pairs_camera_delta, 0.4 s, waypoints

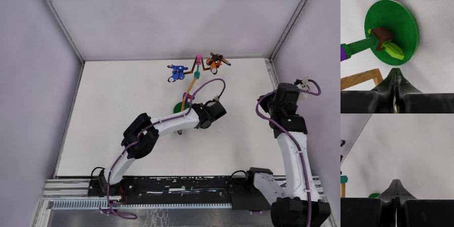R 379 -66 840, 26 -47 84, 65 73 21, 0. L 98 16 1006, -4 -20 98, 59 78 19, 0. Camera 968, -3 -48 -88

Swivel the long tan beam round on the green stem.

R: position x=+0 y=+0 z=+0 | L: position x=-12 y=-8 z=-7 rotation rx=+1.0 ry=-1.2 rz=+0.0
